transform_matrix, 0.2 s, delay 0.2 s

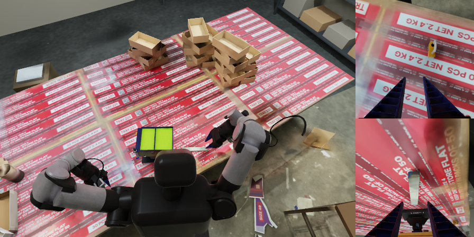R 354 -221 72, -2 48 -87, -100 4 4, 46. L 134 366 59, -31 -39 -86, -71 70 -6, 33. Camera -200 -37 1220, 55 -1 -83, -6 -100 -3
right matrix: -0.052 -0.998 -0.020 0.354 -0.874 0.036 0.484 -0.221 -0.483 0.043 -0.875 0.072; gripper: 0.046
left matrix: -0.626 -0.714 -0.314 0.134 -0.598 0.698 -0.394 0.366 0.500 -0.059 -0.864 0.059; gripper: 0.033

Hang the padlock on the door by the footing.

right matrix: -0.051 -0.999 -0.019 0.354 -0.874 0.035 0.485 -0.221 -0.483 0.041 -0.875 0.072
left matrix: -0.648 -0.675 -0.353 0.109 -0.579 0.737 -0.348 0.371 0.496 -0.021 -0.868 0.068; gripper: 0.034
